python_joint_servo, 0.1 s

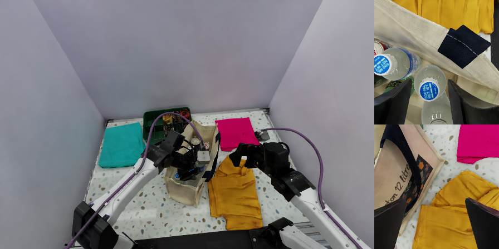R joints 16 54 47 -21 -2 20, 300 -197 232, 83 28 -48, 14 -94 -32, 85. L joints -38 92 82 -48 37 42, 251 7 210, -2 -74 -68, -100 2 2, 52. Camera -42 51 901, 62 -4 -78, -9 -100 -2
right.servo_j([0.277, 0.945, 0.825, -0.374, -0.040, 0.355])
right.gripper.move(0.085)
left.servo_j([-0.656, 1.602, 1.434, -0.833, 0.640, 0.731])
left.gripper.move(0.052)

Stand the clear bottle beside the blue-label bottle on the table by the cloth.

left.servo_j([-0.657, 1.597, 1.406, -0.803, 0.623, 0.709])
